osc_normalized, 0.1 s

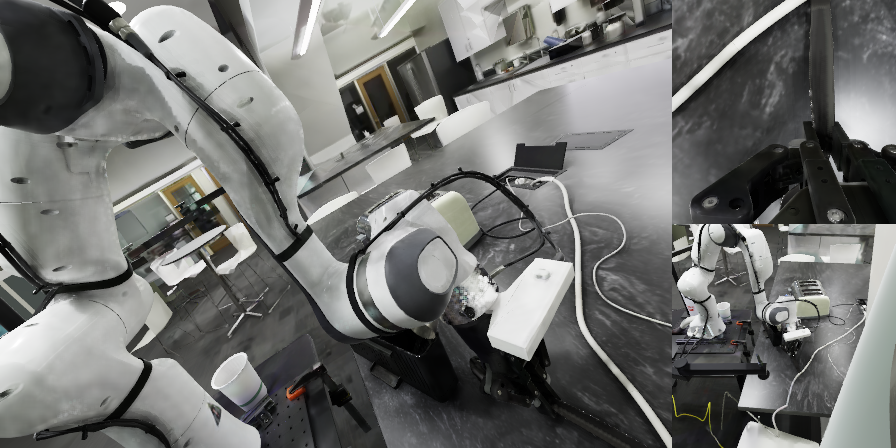R 487 -191 22, 11 -32 -94, -94 -33 0, 16. Camera 326 -429 473, 13 94 -30, 84 -27 -48

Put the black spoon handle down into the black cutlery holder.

[-0.011, 0.022, 0.012, -0.006, -0.001, -0.002, 1.00]
